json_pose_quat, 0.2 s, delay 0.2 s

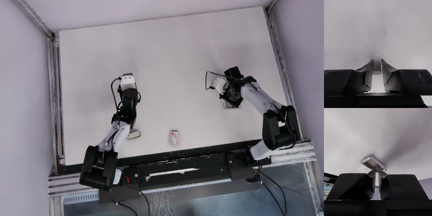R 269 -288 20, 0 -1 -100, 74 -68 1, 6. L 391 201 74, 84 1 -54, 0 -100 -2, 22. Camera 61 96 1163, 20 -3 -98, -14 -99 0
{"right": {"position": [0.269, -0.288, 0.020], "rotation": [0.004, 0.915, 0.403, -0.002], "gripper": 0.006}, "left": {"position": [0.391, 0.201, 0.074], "rotation": [0.008, -0.878, 0.005, -0.479], "gripper": 0.022}}

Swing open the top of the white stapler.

{"right": {"position": [0.270, -0.283, 0.023], "rotation": [-0.002, 0.917, 0.400, -0.004]}, "left": {"position": [0.355, 0.138, 0.076], "rotation": [-0.110, -0.850, 0.190, -0.478], "gripper": 0.000}}
